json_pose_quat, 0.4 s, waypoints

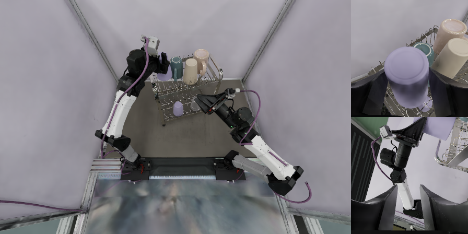R 206 -79 468, 70 66 28, 27 11 -96, 41. L 421 95 499, 89 -44 -10, -44 -90 0, 69. Camera -167 12 965, 49 3 -87, 0 -100 -3
{"right": {"position": [0.206, -0.079, 0.468], "rotation": [0.716, -0.565, 0.207, -0.353], "gripper": 0.041}, "left": {"position": [0.421, 0.095, 0.499], "rotation": [0.152, 0.724, -0.166, 0.652], "gripper": 0.069}}

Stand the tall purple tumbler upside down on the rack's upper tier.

{"right": {"rotation": [0.717, -0.565, 0.207, -0.353]}, "left": {"position": [0.419, 0.092, 0.477], "rotation": [0.145, 0.703, -0.171, 0.675], "gripper": 0.027}}
